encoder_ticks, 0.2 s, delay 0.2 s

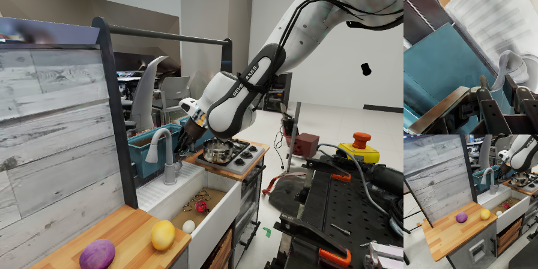R joints -26 73 19 -81 -27 182 -55, 790 -81 206, 55 11 -83, -72 57 -40, 25. Camera 299 455 542, 55 -76 -34, -81 -58 0
1754,2874,2266,1127,1745,4118,1422,25

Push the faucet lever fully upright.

1755,2856,2251,1100,1745,4137,1432,29
